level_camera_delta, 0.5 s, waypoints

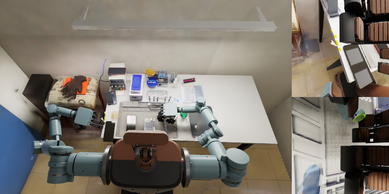R 129 1238 585, 4 99 -16, 88 -11 -46, 8, tips -69 -81 98, -73 -108 110, -43 -100 95, -14 -81 61, 5 -92 53. L -375 1141 511, -4 96 27, 99 0 14, 88, tips -76 64 114, -93 162 114, -70 177 111, -12 82 61, 8 92 53. Camera 1271, -1 84 54, 100 1 0

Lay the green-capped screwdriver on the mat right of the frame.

R500516500500500500498t500500500i500501500m500501499r500500500 L500500500500500500502t501500500i500500500m500499500r500500500l500500500
